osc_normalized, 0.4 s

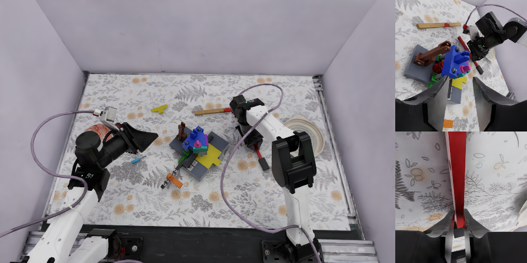R 387 -214 18, 3 -30 -95, 34 -90 29, 12. L 328 172 234, 76 -63 -18, -35 -62 71, 34. Camera -5 10 909, 46 2 -89, 2 -100 0

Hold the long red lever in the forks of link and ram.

[-0.008, 0.002, 0.015, 0.000, 0.000, 0.000, 0.41, 0.000, 0.000, 0.000, 0.000, 0.000, 0.000, 0.26]
